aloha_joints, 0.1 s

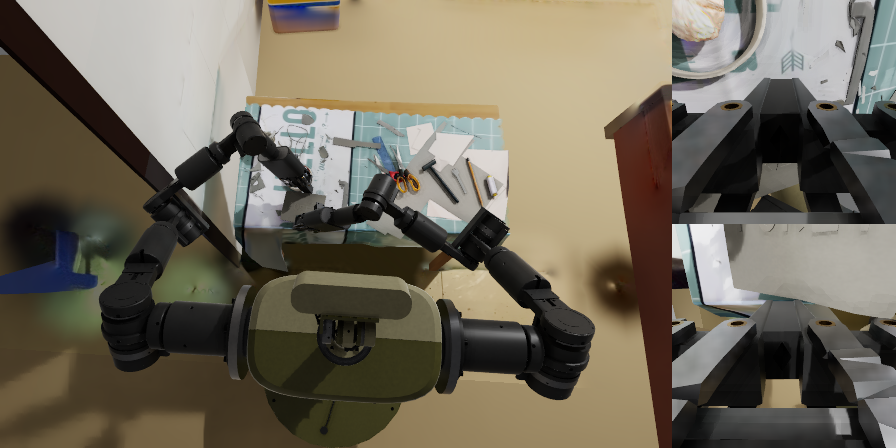R joints -49 102 32 -79 39 76 69, 327 142 47, 11 56 -82, -4 -82 -57, 0. L joints -134 -83 143 -83 -59 88 -51, 447 125 51, -11 -42 -90, -5 -90 43, 0. Camera -34 23 1257, 30 1 -96, 6 -100 1
[-2.337, -1.446, 2.492, -1.448, -1.022, 1.539, -0.889, 0.00, -0.847, 1.774, 0.560, -1.380, 0.681, 1.323, 1.207, 0.00]

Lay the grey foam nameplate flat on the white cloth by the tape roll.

[-2.318, -1.399, 2.468, -1.497, -1.043, 1.596, -0.819, 0.00, -0.870, 1.879, 0.529, -1.310, 0.566, 1.287, 1.304, 0.01]
